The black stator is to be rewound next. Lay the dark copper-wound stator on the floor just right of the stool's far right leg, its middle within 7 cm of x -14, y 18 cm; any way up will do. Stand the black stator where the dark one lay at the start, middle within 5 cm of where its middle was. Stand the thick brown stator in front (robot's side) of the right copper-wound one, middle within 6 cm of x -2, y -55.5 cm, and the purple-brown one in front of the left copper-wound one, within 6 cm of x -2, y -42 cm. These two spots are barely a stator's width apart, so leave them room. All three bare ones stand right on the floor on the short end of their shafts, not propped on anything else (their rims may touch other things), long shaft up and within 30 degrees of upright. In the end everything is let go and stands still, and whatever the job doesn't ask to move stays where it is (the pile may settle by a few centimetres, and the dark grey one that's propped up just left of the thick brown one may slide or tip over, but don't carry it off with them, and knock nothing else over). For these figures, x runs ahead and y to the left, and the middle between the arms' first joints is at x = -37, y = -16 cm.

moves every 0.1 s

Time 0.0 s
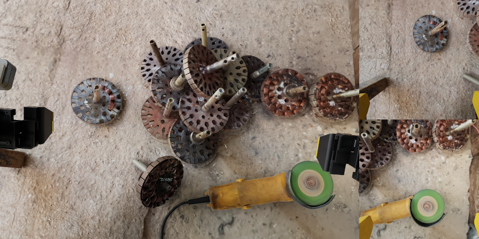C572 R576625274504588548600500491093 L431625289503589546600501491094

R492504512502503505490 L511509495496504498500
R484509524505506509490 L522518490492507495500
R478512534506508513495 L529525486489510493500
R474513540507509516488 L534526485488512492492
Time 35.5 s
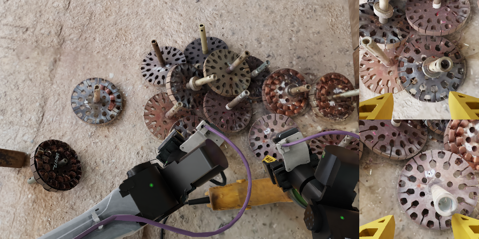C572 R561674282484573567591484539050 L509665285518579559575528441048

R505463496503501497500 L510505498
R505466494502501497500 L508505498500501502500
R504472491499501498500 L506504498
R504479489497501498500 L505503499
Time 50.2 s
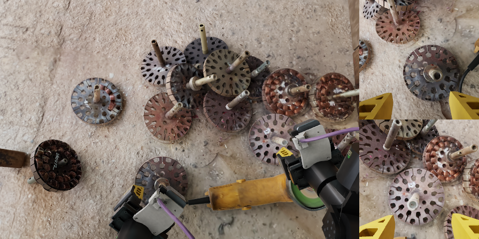C572 R565657282490568572591476534050 L489655255519574565577530443049

hold
hold
hold
hold
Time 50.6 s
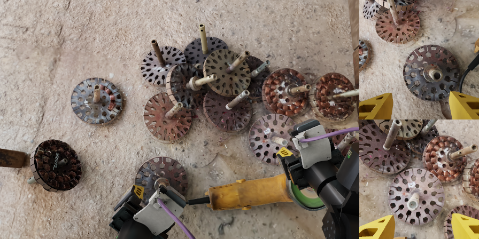C572 R565657282490568572591476534050 L489655255519574565577530443049

hold
hold
hold
hold
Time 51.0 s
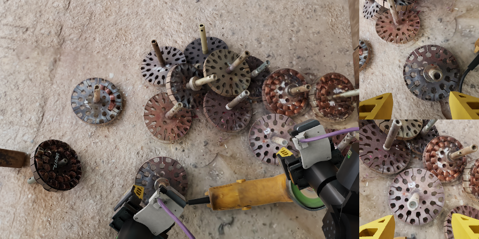C572 R565657282490568572591476534050 L489655255519574565577530443049

done
